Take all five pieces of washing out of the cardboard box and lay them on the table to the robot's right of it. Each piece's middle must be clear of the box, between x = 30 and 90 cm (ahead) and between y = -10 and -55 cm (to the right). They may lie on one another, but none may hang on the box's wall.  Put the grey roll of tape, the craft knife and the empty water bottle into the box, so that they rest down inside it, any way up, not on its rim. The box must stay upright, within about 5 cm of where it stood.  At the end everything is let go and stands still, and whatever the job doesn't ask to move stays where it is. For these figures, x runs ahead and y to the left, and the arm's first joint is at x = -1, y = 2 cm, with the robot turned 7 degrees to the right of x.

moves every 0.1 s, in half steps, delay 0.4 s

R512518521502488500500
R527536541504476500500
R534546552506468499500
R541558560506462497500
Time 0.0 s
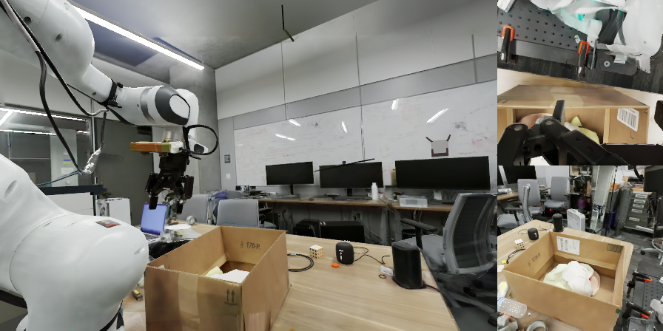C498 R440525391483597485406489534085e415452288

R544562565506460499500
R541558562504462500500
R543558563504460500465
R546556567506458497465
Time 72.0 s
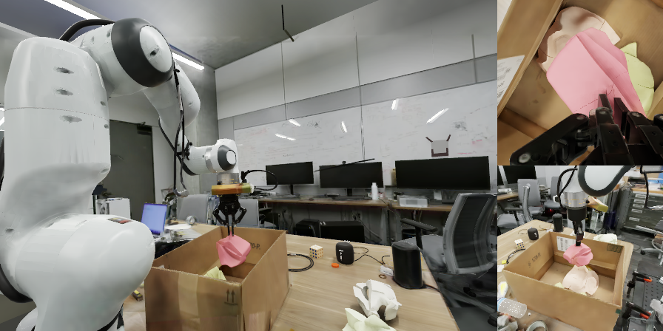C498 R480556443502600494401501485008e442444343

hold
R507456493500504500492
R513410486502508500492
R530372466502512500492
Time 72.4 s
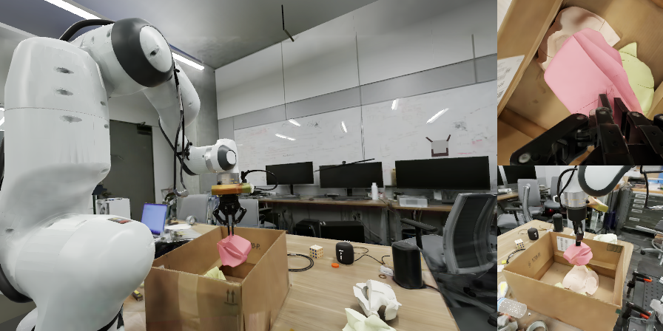C498 R480556443502600494401501485008e442444343

R544350449500516500492
R568362424498516500492
R582382408498516500492
R584422408498514502492
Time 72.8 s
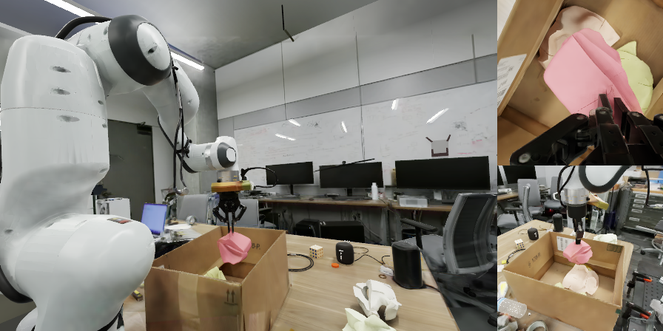C498 R481552443502600496401501486008e441443341

R579450412496510502492
R571470419496506502492
R548486442
R546494442496502502492
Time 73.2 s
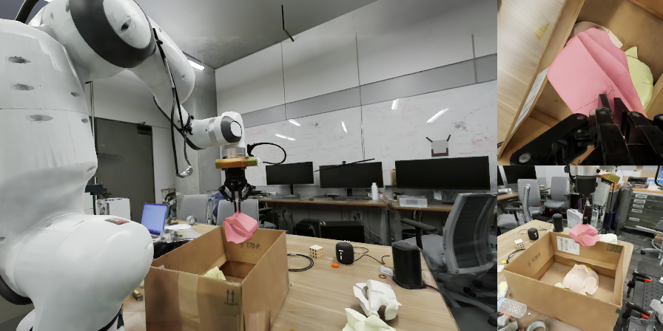C498 R490532434503600497400502494008e439442330

R549496436496504502492
R560498425
R549496436
R549496434498504502492
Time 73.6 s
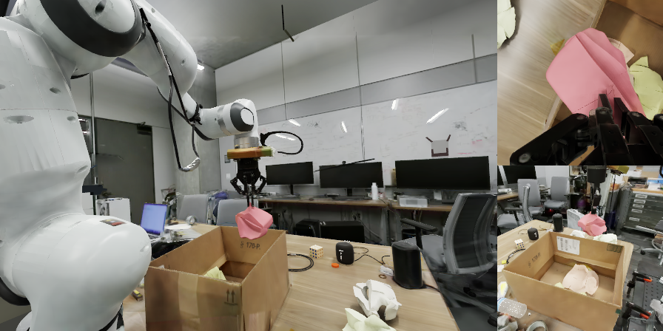C498 R501527424502600497400502498008e439441324

R551496432
R558498425498504502492
R545498438
R547506438498504502492
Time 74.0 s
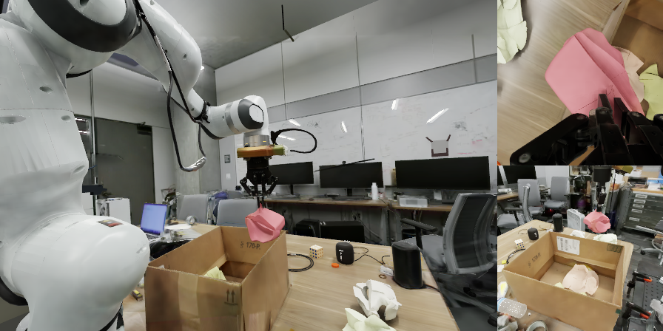C498 R509528416502600497400502501008e439441322

R549514438498504502492
R557522431500504502492
R546518444
R546532448502504500492
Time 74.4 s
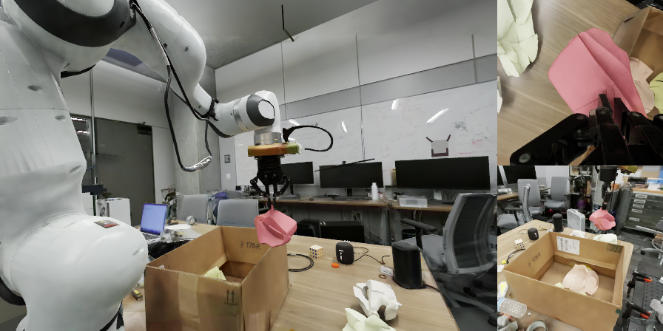C498 R517528407502600497400502504008e439442320

R545544453502506500492
R549558450500508500492
R540548459500506500492
R535560468500510500492
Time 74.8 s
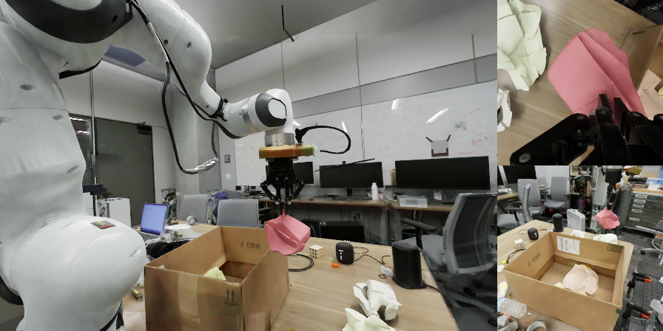C498 R524531398501600496400501507008e440442319

R529570475500512500492
R529586475500516500492
R524570481500514500492
R517576488500518500492
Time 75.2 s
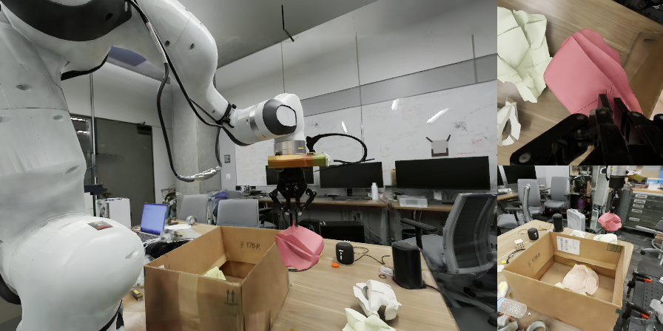C498 R529538391501600497401501511008e441442319

R511580495502520500492
R508590497502522502492
R506574497502518502492
R506576497502520502492
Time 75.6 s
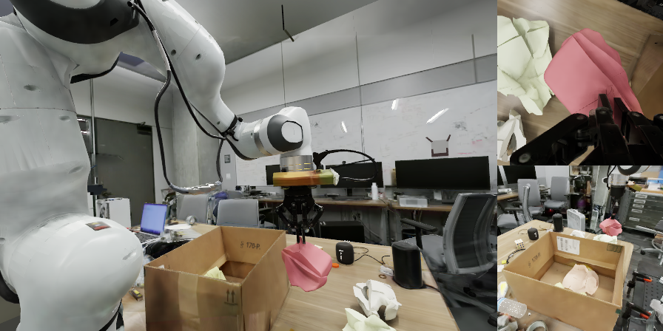C498 R532548388501600497401501516008e443442321

R506580501502522502492
R504590502504524502492
R504574500502520502492
R506580497502520502492
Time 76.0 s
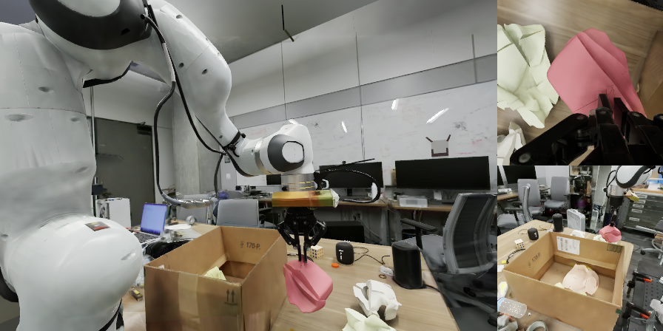C498 R532560387501600497403502523008e445442325

R506582499502522502492
R506592499502524502492
R508576497500520502492
R508580499500518500492
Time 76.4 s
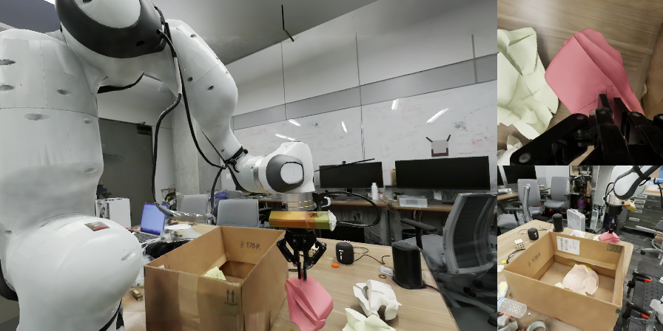C498 R531571387501600498405501531008e449443331

R510584501500518500492
R508590503502518500492
R506578503500514502492
R510574503500510502492
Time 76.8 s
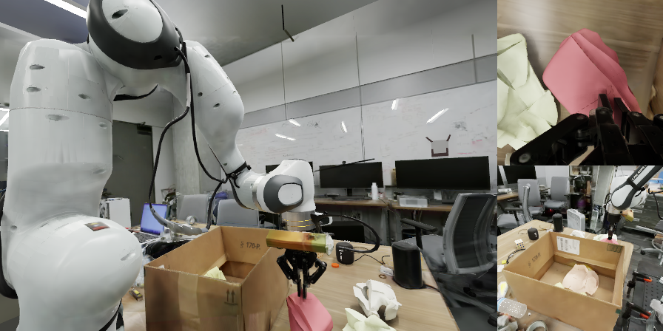C498 R530583387500600499408500538008e453445338

R512564503
R517556504
R519548504
R519542506
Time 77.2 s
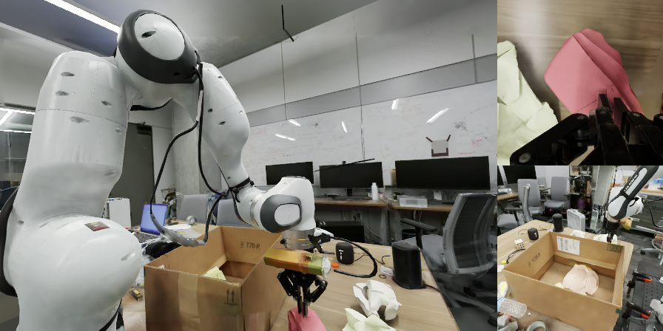C498 R530594387500600500411500545008e458448345

R519536506
R519530506
R519528506
R519526506
